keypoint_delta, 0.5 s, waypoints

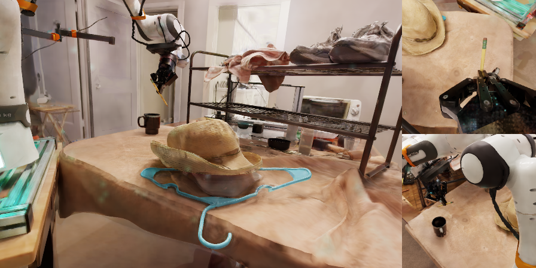R -175 44 942, -13 84 -53, -93 9 36, 7. Camera 245, 2 23 97, 100 -7 0

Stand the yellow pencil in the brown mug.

R473511512486465461496461452
